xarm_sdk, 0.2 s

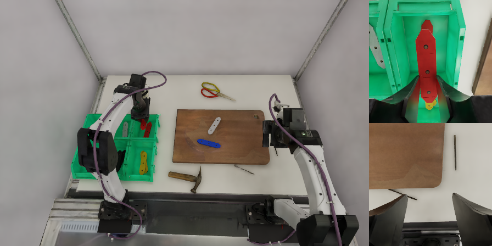R 250 -307 175, 55 -1 -83, -1 -100 0, 70. L 380 244 131, 33 0 -94, -1 -100 0, 24. Camera -153 13 975, 52 4 -85, 3 -100 -3
right.set_servo_cartesian([249.9, -306.5, 175.5, 179.8, -33.6, -0.6])
right.set_gripper_position(674)
left.set_servo_cartesian([379.8, 243.6, 130.6, 180.0, -19.5, -0.5])
left.set_gripper_position(235)

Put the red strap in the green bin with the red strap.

right.set_servo_cartesian([249.8, -306.5, 175.4, 179.8, -33.5, -0.6])
right.set_gripper_position(680)
left.set_servo_cartesian([379.8, 243.6, 130.5, 179.9, -19.5, -0.6])
left.set_gripper_position(0)
